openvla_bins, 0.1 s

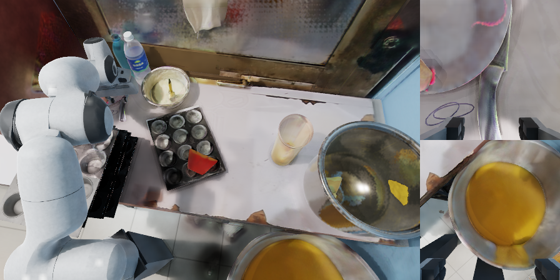R 205 428 518, 1 43 90, 63 70 -34, 78. L -412 -182 1080, 3 63 78, 99 -10 4, 49. Camera 966, 0 -42 -91

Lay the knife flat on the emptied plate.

128 128 128 128 128 128 255 128 132 132 128 128 129 163
